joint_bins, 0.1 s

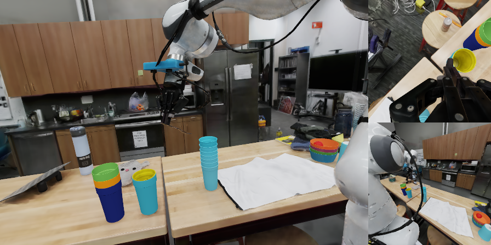R joints 14 -8 17 -111 28 101 75, 389 359 350, -25 37 -89, 79 61 3, 9. Camera -215 454 491, 94 -24 -24, -27 -96 -9

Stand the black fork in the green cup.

129 133 128 132 133 128 128 0
